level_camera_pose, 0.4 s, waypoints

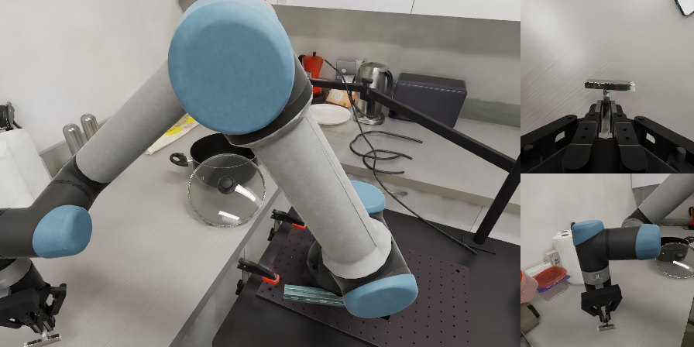R -423 596 334, 1 100 0, -90 1 -43, 8. Camera 675, 0 58 82, 100 0 0
R394649334501600500410501457008

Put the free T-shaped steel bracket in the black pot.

R395638337500600500409500458000
